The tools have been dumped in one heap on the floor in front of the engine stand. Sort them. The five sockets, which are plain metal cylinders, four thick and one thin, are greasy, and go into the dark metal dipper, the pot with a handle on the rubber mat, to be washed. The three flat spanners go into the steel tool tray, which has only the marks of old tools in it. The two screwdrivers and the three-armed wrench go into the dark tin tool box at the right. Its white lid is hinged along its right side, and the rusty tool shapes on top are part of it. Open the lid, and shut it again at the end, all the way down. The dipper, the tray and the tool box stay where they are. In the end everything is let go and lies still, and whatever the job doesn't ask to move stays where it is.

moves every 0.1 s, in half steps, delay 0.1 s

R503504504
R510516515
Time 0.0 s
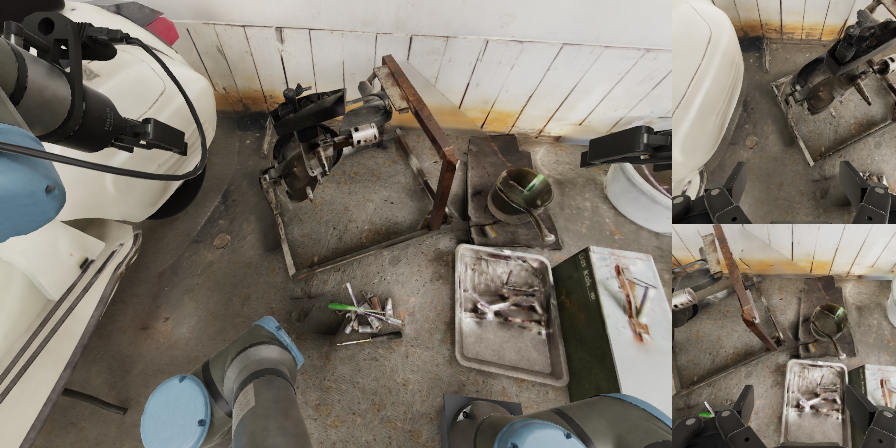C560 R592580319504586551599502489088 L423582336504587549599501490088

R522534531
R536554545498502500500
R554574555
R575594558498502502500
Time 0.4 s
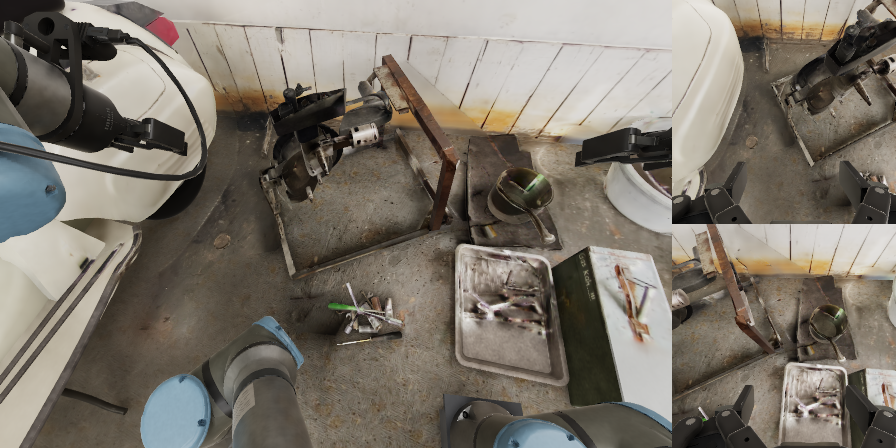C560 R596586325504586551599502489088 L423582336504587549599501490088

R597612557499502504500
R615626547
R633638530502504502500
R648648508504504501500
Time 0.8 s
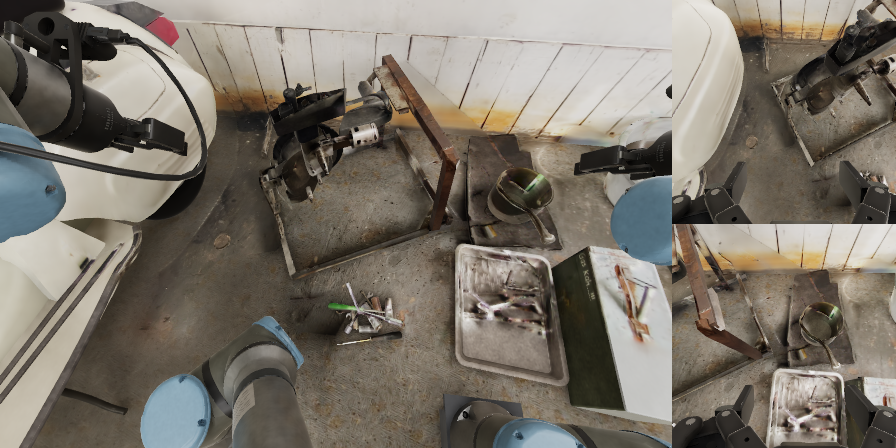C560 R614606335503586550599504488088 L423582336504587549599501490088

R657654483506504501500
R658656456506504501500
R650654429510504499500
R639648406510506499500
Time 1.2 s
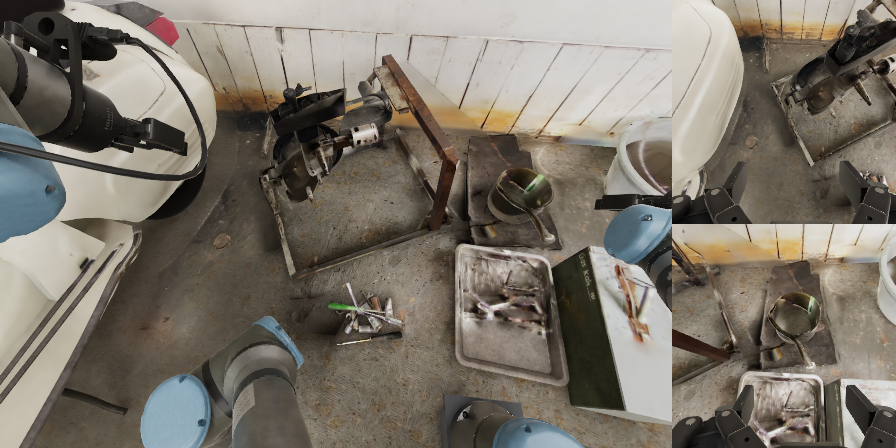C560 R641634331504584554599505485088 L423582336504587549599501490088

R620638389512504496500
R601624379511504494500
R578608378511504494500
R559592383509506495500
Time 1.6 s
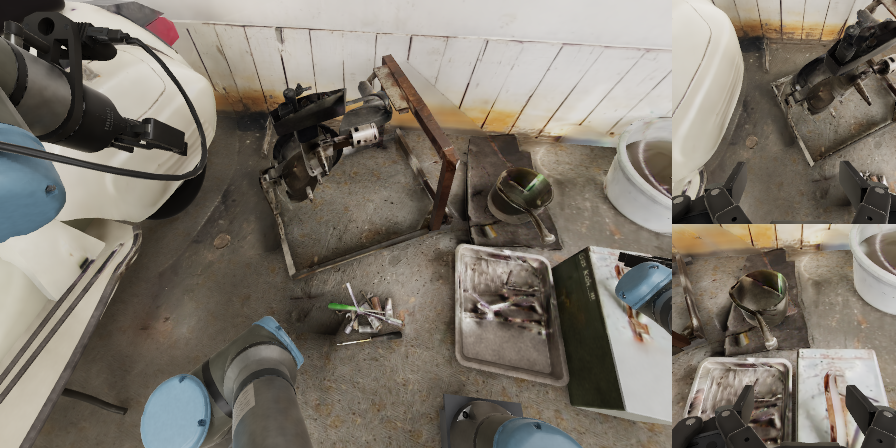C560 R662658311507580560598504483088 L423582336504587549599501490088

R542576393509504495500
R528560409507504493500
R517542433505502495500
R508524458
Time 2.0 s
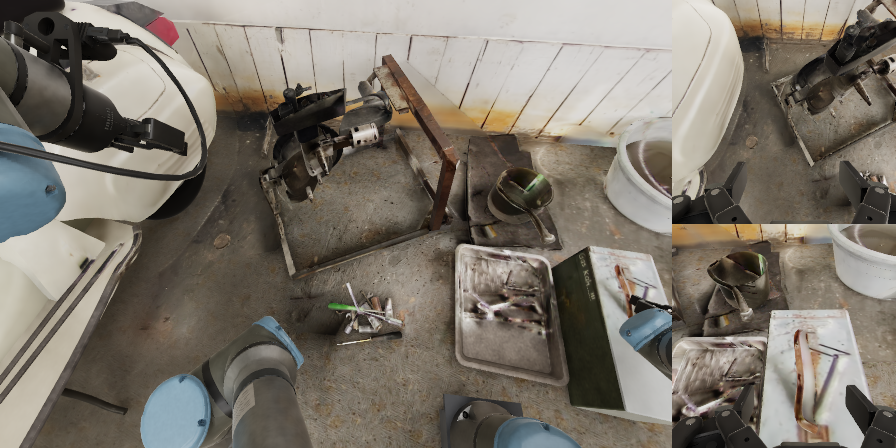C560 R670671293512576564598501480088 L423582336504587549599501490088

R504510481
R501504494
R500502500
hold
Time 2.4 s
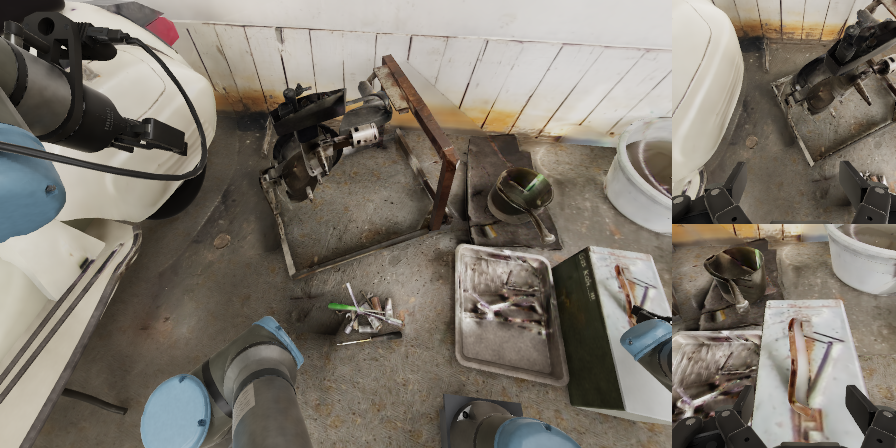C560 R671673290512576564598501480088 L423582336504587549599501490088

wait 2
R501508508500502498460
R500516516500502498460
R501522524500502500460
R501520522500500500464
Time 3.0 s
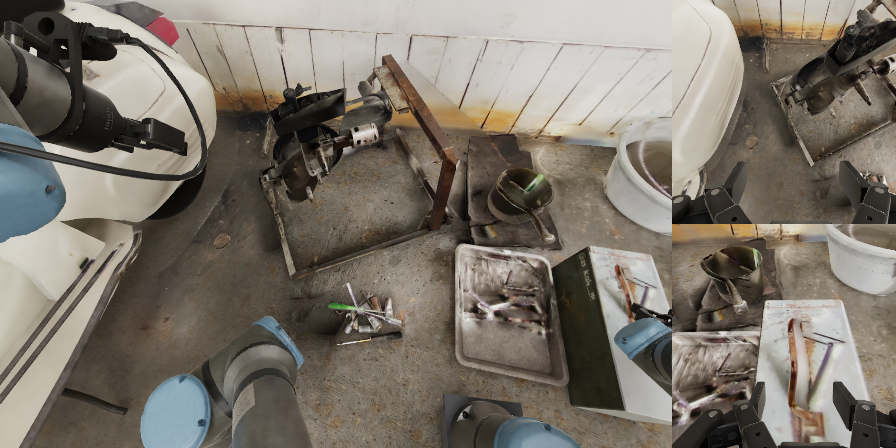C560 R671675291514576564598500479060 L423582336504587549599501490088

R502512516500500500481
R502512514500500500488
R502512514
R502514516
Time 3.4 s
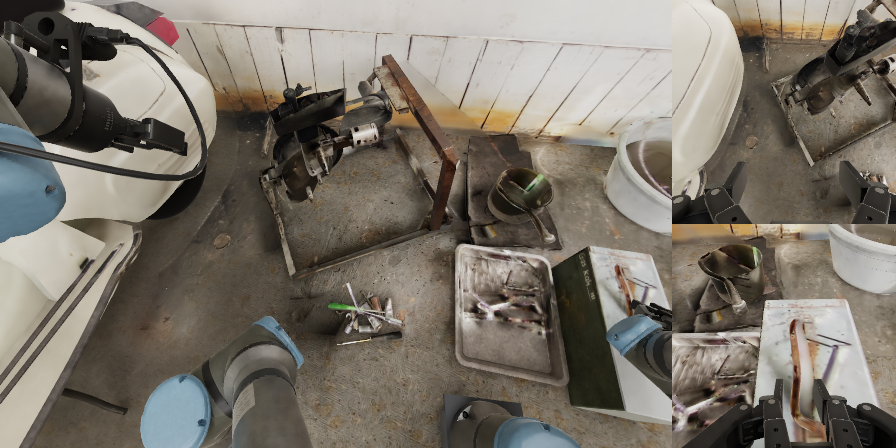C560 R671678294513576564598500479033 L423582336504587549599501490088

R504512516
R504512514
R504512514
R502510512
